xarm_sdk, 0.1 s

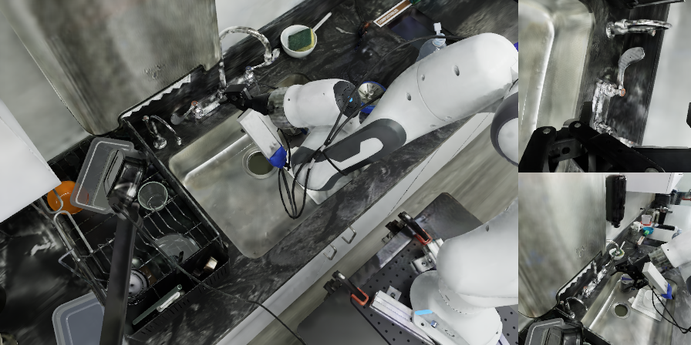R 637 132 358, 69 29 -66, 64 19 75, 84. Camera 146 469 1209, 34 -30 -89, -65 -76 1
arm.set_servo_cartesian([637.2, 131.5, 358.1, 131.4, -3.1, 110.0])
arm.set_gripper_position(850)

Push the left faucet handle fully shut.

arm.set_servo_cartesian([630.4, 129.4, 358.1, 132.2, -2.4, 109.8])
